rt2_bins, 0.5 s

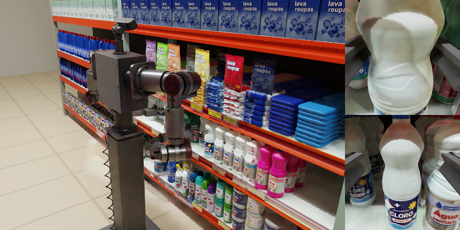R 347 -214 202, 99 5 -9, 5 -100 -1, 78. L 434 247 171, 99 -13 -10, -13 -99 1, 65. Camera -766 -1443 892, 55 76 -34, 81 -59 0

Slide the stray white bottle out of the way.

0 128 128 128 128 128 128 11 123 151 128 129 127 126 178
